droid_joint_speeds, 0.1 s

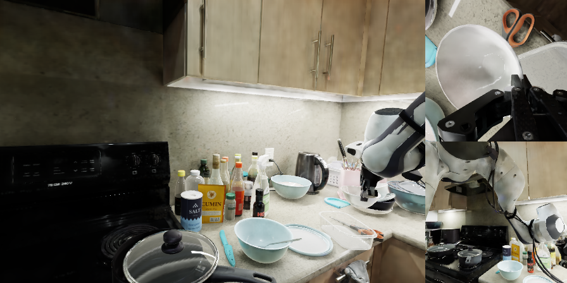R joints -18 15 -14 -123 -16 162 -56, 570 -357 168, 29 -35 -89, -58 67 -45, 5. Camera 175 467 442, 89 -45 -11, -45 -89 3

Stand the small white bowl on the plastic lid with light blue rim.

[0.16, -0.06, 0.00, -0.10, -0.15, 0.02, 0.17, 1.00]
